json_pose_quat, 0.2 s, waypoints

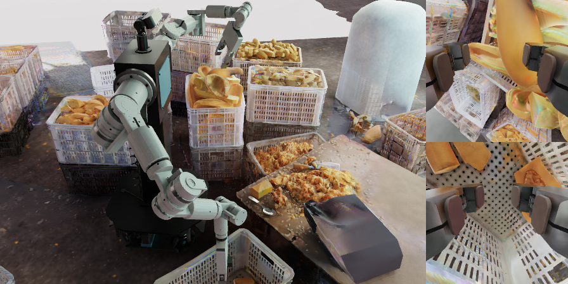R 400 -499 209, 6 -16 -99, 0 -99 16, 57. L 260 857 717, -36 35 -87, 40 -78 -48, 102. Camera 456 -1499 1675, -9 82 -56, 99 10 0
{"right": {"position": [0.400, -0.499, 0.209], "rotation": [0.078, 0.996, 0.001, 0.032], "gripper": 0.057}, "left": {"position": [0.260, 0.857, 0.717], "rotation": [0.221, -0.934, -0.246, 0.136], "gripper": 0.102}}

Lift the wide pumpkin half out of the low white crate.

{"right": {"position": [0.371, -0.590, 0.178], "rotation": [0.170, 0.982, 0.075, 0.032]}, "left": {"position": [0.260, 0.856, 0.717], "gripper": 0.100}}
